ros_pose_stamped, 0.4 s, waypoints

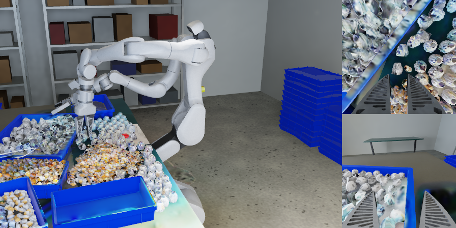R 514 -217 118, 89 2 -46, 1 -100 -3, 119. L 329 126 88, 11 2 -99, -85 -51 -10, 44. Base. Camera 167 1863 816, -15 -93 -34, -99 16 0
right_pose: {position: {x: 0.5139, y: -0.2172, z: 0.1179}, orientation: {x: -0.853, y: 0.004, z: -0.521, w: 0.016}}
right_gripper: {position: 0.1193}
left_pose: {position: {x: 0.3286, y: 0.1260, z: 0.0882}, orientation: {x: -0.869, y: 0.491, z: -0.042, w: 0.037}}
left_gripper: {position: 0.0441}
base: {forward: 0.0000, left: 0.0000, turn_left: 0.000}

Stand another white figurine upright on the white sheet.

right_pose: {position: {x: 0.5137, y: -0.2173, z: 0.1176}, orientation: {x: -0.853, y: 0.004, z: -0.522, w: 0.016}}
right_gripper: {position: 0.1191}
left_pose: {position: {x: 0.3354, y: 0.1266, z: 0.0662}, orientation: {x: -0.779, y: 0.621, z: 0.030, w: 0.081}}
left_gripper: {position: 0.0457}
base: {forward: -0.0001, left: 0.0000, turn_left: 0.000}
